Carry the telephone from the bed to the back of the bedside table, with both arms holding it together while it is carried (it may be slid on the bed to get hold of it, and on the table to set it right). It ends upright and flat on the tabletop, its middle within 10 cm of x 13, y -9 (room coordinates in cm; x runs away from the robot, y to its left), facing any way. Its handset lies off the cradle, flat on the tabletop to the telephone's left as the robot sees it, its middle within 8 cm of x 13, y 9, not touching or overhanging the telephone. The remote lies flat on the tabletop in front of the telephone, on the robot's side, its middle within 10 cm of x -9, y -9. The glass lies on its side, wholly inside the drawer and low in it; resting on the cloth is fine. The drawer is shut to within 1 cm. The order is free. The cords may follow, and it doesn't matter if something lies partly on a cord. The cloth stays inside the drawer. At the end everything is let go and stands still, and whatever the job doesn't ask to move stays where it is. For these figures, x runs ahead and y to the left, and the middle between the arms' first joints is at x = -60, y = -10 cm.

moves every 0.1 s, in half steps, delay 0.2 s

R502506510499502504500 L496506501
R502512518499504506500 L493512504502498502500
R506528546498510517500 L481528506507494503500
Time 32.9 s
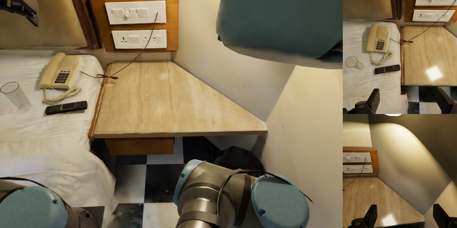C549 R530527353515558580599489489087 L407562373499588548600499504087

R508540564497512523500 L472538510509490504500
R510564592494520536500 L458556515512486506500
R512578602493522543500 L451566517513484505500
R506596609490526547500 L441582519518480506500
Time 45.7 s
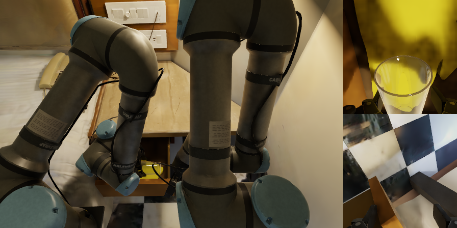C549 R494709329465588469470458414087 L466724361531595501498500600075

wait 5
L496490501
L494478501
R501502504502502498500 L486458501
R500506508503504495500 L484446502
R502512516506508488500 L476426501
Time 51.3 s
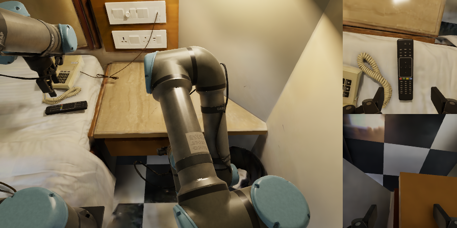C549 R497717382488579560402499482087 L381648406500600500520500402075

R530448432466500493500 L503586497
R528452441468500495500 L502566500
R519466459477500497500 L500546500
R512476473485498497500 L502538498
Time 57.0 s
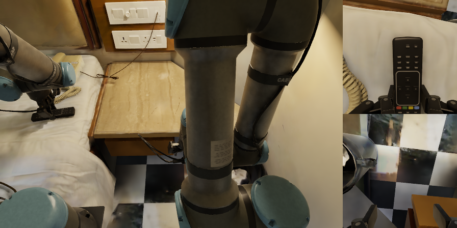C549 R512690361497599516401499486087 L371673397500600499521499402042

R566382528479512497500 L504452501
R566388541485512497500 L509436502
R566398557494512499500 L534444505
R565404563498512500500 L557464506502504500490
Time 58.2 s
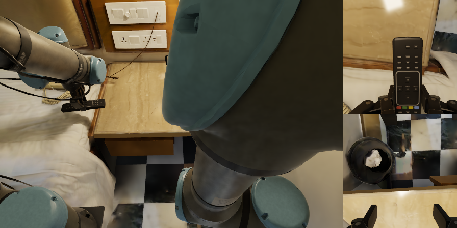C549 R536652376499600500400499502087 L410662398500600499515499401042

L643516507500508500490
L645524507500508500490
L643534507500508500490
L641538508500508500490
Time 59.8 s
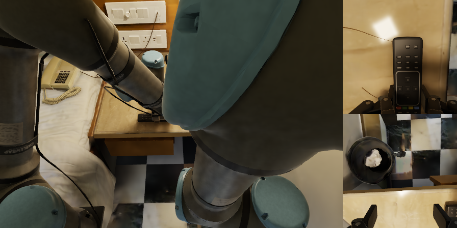C549 R536652377499600500400499502087 L479686402500600500502500400042

hold
hold
R500500500500502500486 L502500500500502500540
R500500500500502500486 L502500500500502500540
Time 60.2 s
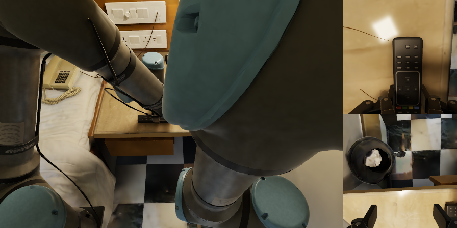C549 R536652377499600500400499502087 L479687402500600499502499400042

R500500500500502500487 L502500500500500500540
L500500500500500500539
L500500500500500500527
L500500500500500500515
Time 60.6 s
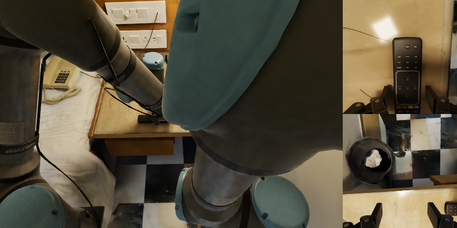C549 R536652377499600500400499503073 L480687402500600499501499400066

hold
hold
hold
hold
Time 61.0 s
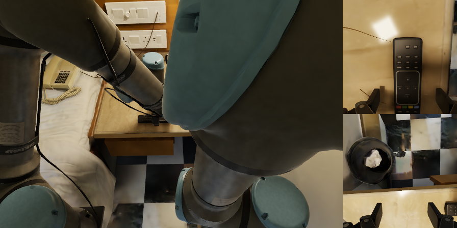C549 R536652377499600500400499503073 L480687402500600499502499400087

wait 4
L500490500
L500478500
R491500506 L498446500
R480500513500500502500 L495424503
R455498526501500506500 L468412513
R434498535502500510500 L441416521
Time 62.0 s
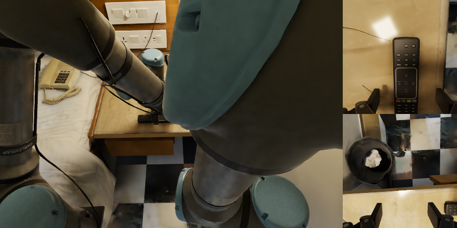C549 R535652377499600500400499503073 L479682402499600499502499400087

R405496552505500511500 L408416531
R389496562505500513500 L395416534
R374496569505500515500 L383416536
R372498569504502518500 L383418536
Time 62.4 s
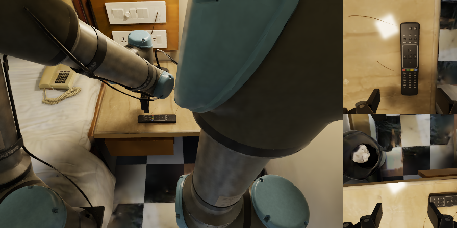C549 R522651385494600502400494503073 L468666405500600499502499400087

R372498569503502516500 L378424542502502498500
R372496569503502516500 L377432544
R372496569503500516500 L371446547501502496500
R372496569504500518500 L370456550503500495500
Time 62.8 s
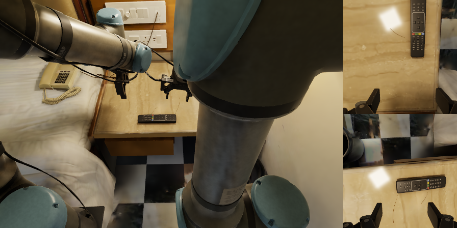C549 R498651398483599505401483504073 L446652412500600499501499400087

R374498569506500517500 L367472554503502493500
R374496569505502515500 L367484556502502491500
R372496569503502516500 L366494559502504491500
R372496569503502516500 L366500559502504491500
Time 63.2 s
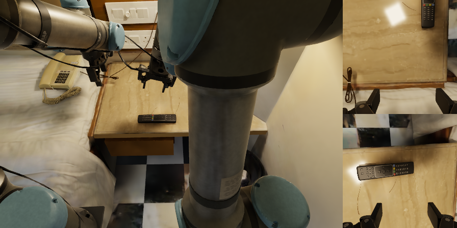C549 R475650411473596508404473503073 L422645422504600501500501400087

R372498569504500518500 L366504561502504491500
R374498569505500515500 L368504560502504489500
R372498571503502516500 L368504560502504489500
R372498569503502516500 L367504558502504491500
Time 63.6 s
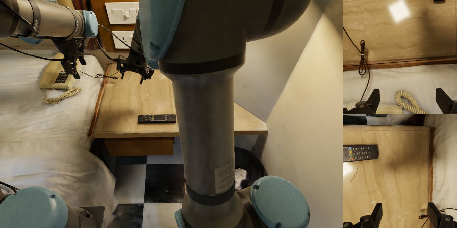C549 R451649424464593511407463503073 L398645433510599502497502400087

R372496569504502518500 L366504559502504491500
R374496567505500515500 L366504559504504491500
R374498569503500516500 L366504559504504489500
R374498569503500516500 L367504558502502489500
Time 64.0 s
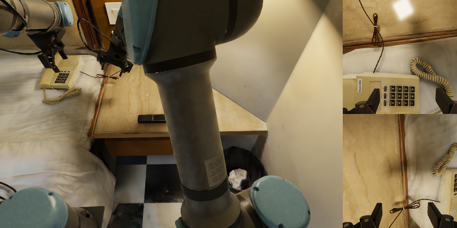C549 R427648437454588514411454503073 L373646444516599503495504400087

R376500569503502516500 L369504558502502491500
R376498567503502516500 L371504557502504491500
R394500556503502514500 L388504548502504491500
R410500547503500512500 L404504540501502494500
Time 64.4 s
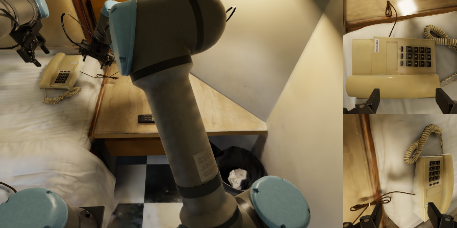C549 R404647450446582517417445502073 L349646456522597505493507400087

R443502529502500508500 L438504524501502496500
R462502521 L457504518
R485502507 L481502506
R493502504 L490502502
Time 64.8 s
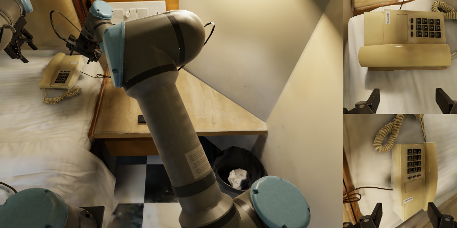C549 R389647458440578518421439501073 L333647463526596506491508401087

hold
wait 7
R494510501 L502506500
R486518503 L504514499
R469540507 L508536500
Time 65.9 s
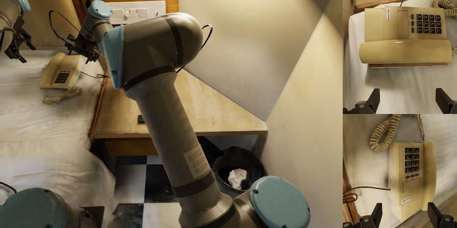C549 R387647459440578518421439501073 L332647463526596505491508401087

R456554512 L513552501
R452562513 L519574502
R457558512 L521588502
R469544507 L518582500
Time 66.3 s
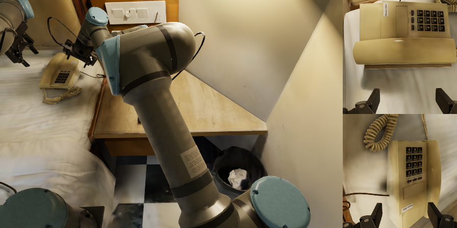C549 R382655460440578518421439501073 L333654463526596506491508401087

R475532506 L515570501
R481524506 L510552500
R481524506 L509544502
R485522505 L506532501
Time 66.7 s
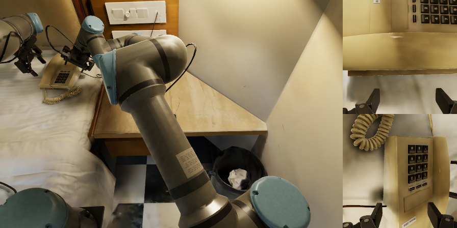C549 R376663462440578518421439501073 L335668463526596506491508401087

R484520503 L506528501
R492512502 L506516501
R496504501 L504510501
L504504501
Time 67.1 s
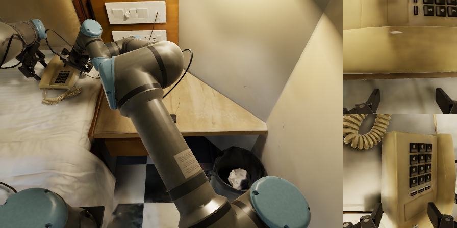C549 R373666463440578518421439501073 L336673463526596506491508401087

L502504502
hold
hold
hold
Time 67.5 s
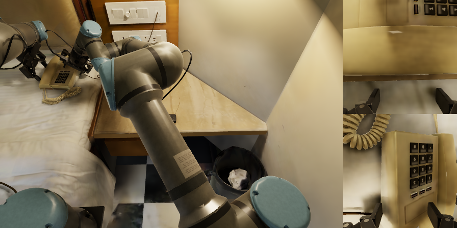C549 R373667463440578518421439501073 L336674463526596506491508401087

hold
R500498500500500500481 L506498501
R500498500500500500481 L512498499
R500498500500500500482 L516498498
L515494501
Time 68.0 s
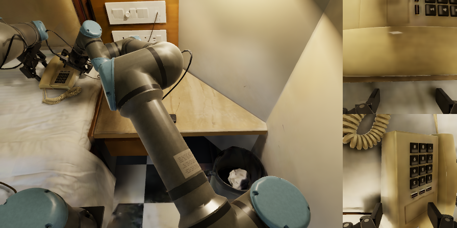C549 R373667463440578518421439501066 L337674463526596505491508401087

L509494502
L502494502
L498494500
L498494500
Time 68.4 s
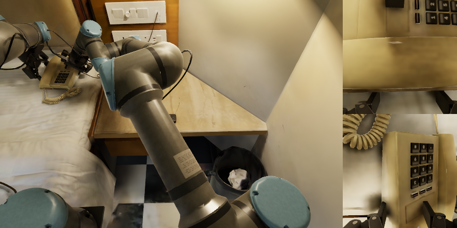C549 R373667463440578518421439501059 L339675463526596505491508401087

L498496500
hold
hold
hold
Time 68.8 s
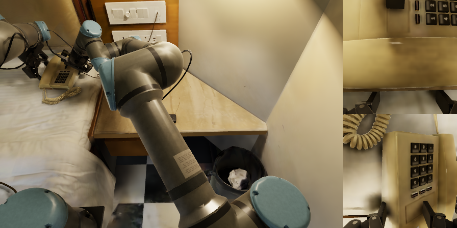C549 R373667463440578518421439501059 L339674463526596505491508401087

R500496500500500500479 L502498500
R500492500 L504500501
R500488500 L504500499
R500486500502500500480
R498482500502500500483 L504498499
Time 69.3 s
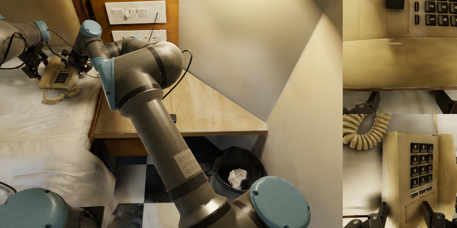C549 R373667463440578518421439502057 L339674463526596506491508401087

R498480500502500502484 L504494501
R496474499500500502487 L506486501
R496470499500500502488 L506480501
R496466499500500502488 L506474499
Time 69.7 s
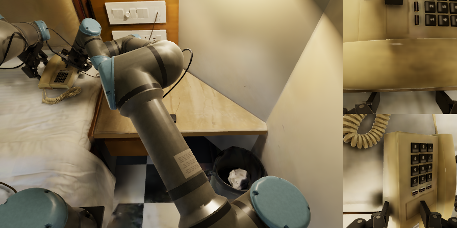C549 R373665463441579518420440502050 L339673463526596506491508401087

R496462501 L506472501
R496468501 L506476501
R496476499 L506484501
R496484501 L506492501
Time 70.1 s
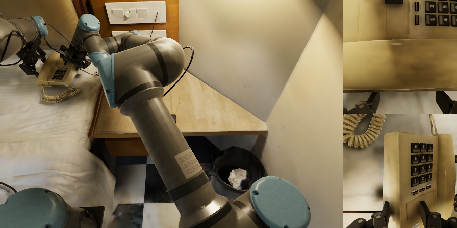C549 R373660463441578518420439502050 L339669463526596506491508401087

R496486501 L506496501
R496490499 L506500501
R496490499 L506500501
R496492499 L506500501
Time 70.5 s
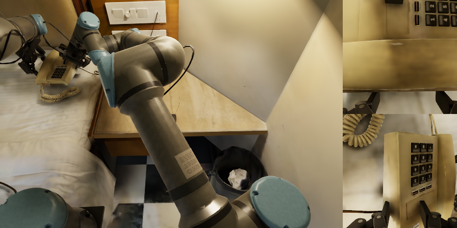C549 R373659463441578518420439502050 L339667463526596506491508401087

R496492499 L506500501
R496492499 L506500501
R496492499 L508500500
R496492499 L508500500
R496492499 L506500501
R498492498 L506500501
R498492498 L508500500
R496492499 L508502500
R496492501 L506502501
R496492501 L506500501
R496494499 L508502500
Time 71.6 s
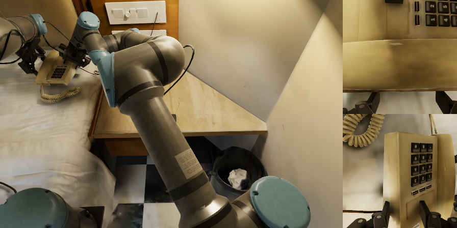C549 R373658463441578518421439502049 L339667463526596506491508401087

R496494499 L508502500
R502494500 L512502499
R506494499 L518502498
R520494498 L533500499
R531492499 L543500499
R544492496 L555500498
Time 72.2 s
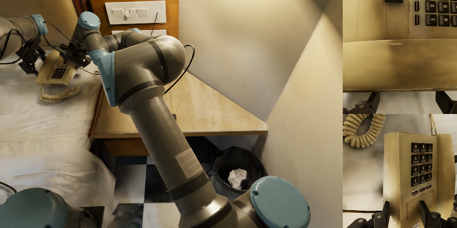C549 R374659463441578518421439502049 L340667462526596506491508401087

R548492495 L559500497
R552492495 L563498496
R551492497 L561498497
R551492497 L563498496
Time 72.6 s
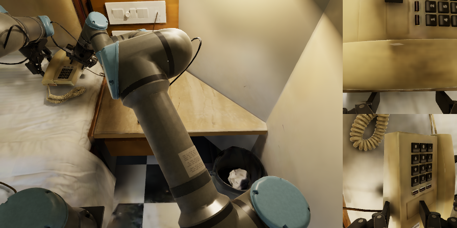C549 R382659462441578518421439502049 L348667462526596506491508401087

R551492497 L563500498
R558494493 L569500497
R562494494 L573500498500504500500
R570492493500502502490 L581498496
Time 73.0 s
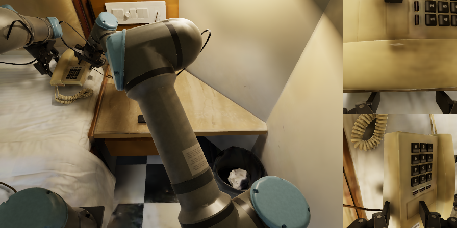C549 R392658461441578518421439502049 L358667461526596506491508401087

R574492492 L584498498
R578492491502504502490 L589498495500504500500
R578492493 L587498497
R578494491503504503490 L587498495500504500500
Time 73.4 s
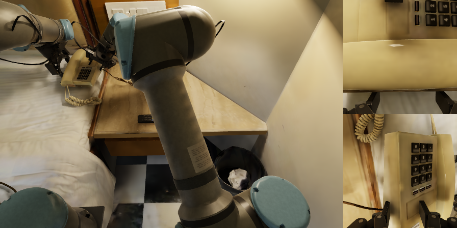C549 R406658460441578519421439503048 L372667460526597506490508401087

R580494492 L589498496500504500500
R578494491 L587500495
R578492493500502502490 L587498497500504502500
R578494493 L585500495
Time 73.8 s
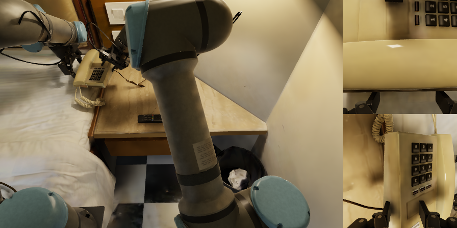C549 R421658458440577521421438504048 L386667459525597505488509401087

R578494493501504504490 L587498495500506502500
R578494493 L587500495
R578494493502504502490 L587498495
R578494493 L587500495500504500500
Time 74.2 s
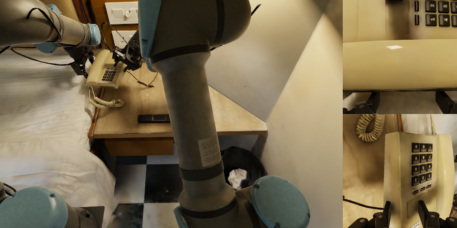C549 R436658457440577522422437506046 L401667458524597505485509401087

R578494491502504502490 L587500495
R576496493 L585502495
R572498494 L581502494
R570500495 L576504493
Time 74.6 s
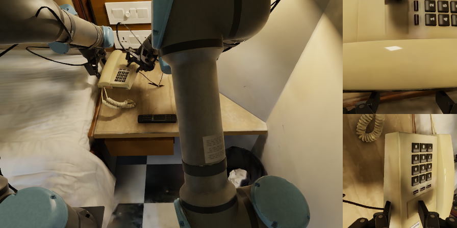C549 R451658455440577524423437507046 L416667458523597505483509402087

R568500493 L576506493
R568502493 L574506494
R566502493500500502483 L574508494
R564504494500500502484 L574508492
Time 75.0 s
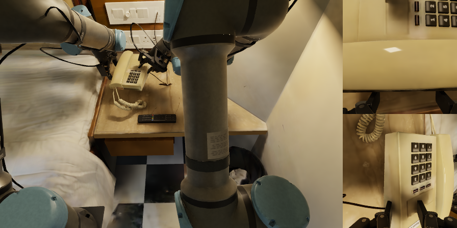C549 R464659454440576524423437507042 L429667457523597505484509402087

R562502494500500502484 L572508492
R552502495500500502484 L562506494
R544500494 L552504495
R528500496 L536504496
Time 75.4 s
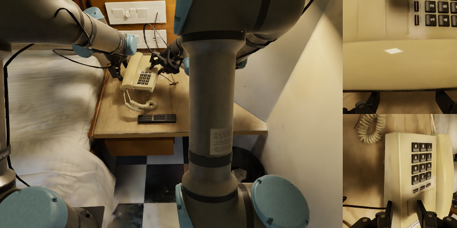C549 R476660453440576524423437508041 L441669456523597505484509402087

R518498498 L526504496
R506496499 L514502499
L510502498
L506502499
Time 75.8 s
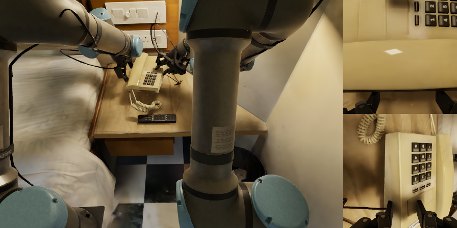C549 R482661453439576524423436508040 L446669455524597505483509402087

L508502498
L508502498
L508502498
L508502498
L508502498
L508502498
L508502498
L508502498
L508502498
L506502499
R498502500 L506506499
R498506500 L506510501500502500500
R498518502 L507522503
R499528504 L507530503500502502500
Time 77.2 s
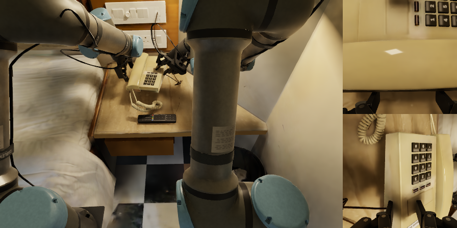C549 R482661452440576524423436508039 L446669455523597505483509402087

R500538508503498503490 L510540506
R501542512 L508542510
R500540518 L509544514500502502500
R501534522500500502487 L510538518
